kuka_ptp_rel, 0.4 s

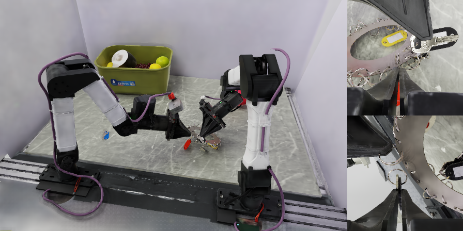R joints 12 114 74 -77 -51 -24, 207 -134 99, -45 69 -57, 18 -55 -81, 4. L joints -55 101 32 56 17 3, 209 -81 94, 28 -94 -20, -96 -29 1, 2. Camera -452 -143 705, 77 14 -62, 17 -98 0

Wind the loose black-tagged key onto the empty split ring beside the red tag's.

R: PTP_REL {A1 0.61, A2 0.05, A3 -0.22, A4 0.96, A5 -0.28, A6 0.92}
R: GRIP(0.0)
L: GRIP(0.0)
